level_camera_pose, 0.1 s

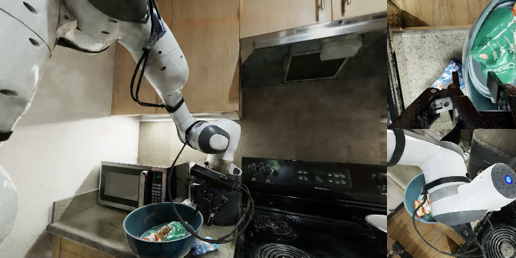R 39 262 568, -26 96 8, -89 -27 36, 41. Camera 428, 0 -7 100, 100 -3 0
R510565392474596508411473536041

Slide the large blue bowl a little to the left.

R510567392474596509411472536040
